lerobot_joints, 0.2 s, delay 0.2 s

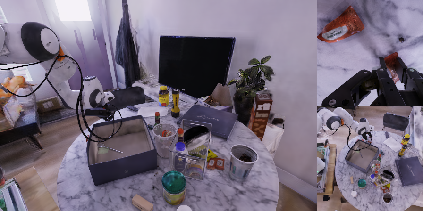R joints 39 54 -3 -95 1 167 5, 586 428 16, 23 14 -96, -51 86 0, 22. Camera 140 -434 571, 67 59 -45, 65 -76 -4
{"j1.pos": 39.3, "j2.pos": 54.2, "j3.pos": -3.5, "j4.pos": -95.2, "j5.pos": 1.2, "j6.pos": 166.9, "j7.pos": 5.1, "grip.pos": 25}

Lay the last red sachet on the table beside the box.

{"j1.pos": 39.5, "j2.pos": 54.1, "j3.pos": -3.7, "j4.pos": -95.1, "j5.pos": 1.1, "j6.pos": 166.0, "j7.pos": 5.3, "grip.pos": 48}
